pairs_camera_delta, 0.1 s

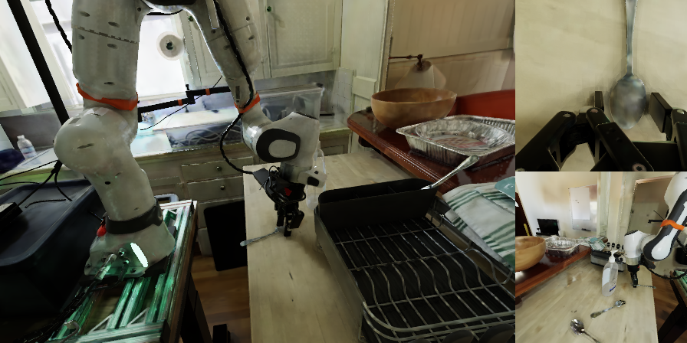R 79 173 770, -13 92 36, -35 -38 86, 46. Camera 514, -10 -89 -44

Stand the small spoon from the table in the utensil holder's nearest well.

position x=-3 y=-4 z=-3 rotation rx=-0.2 ry=-0.1 rz=+0.5 grip=-40
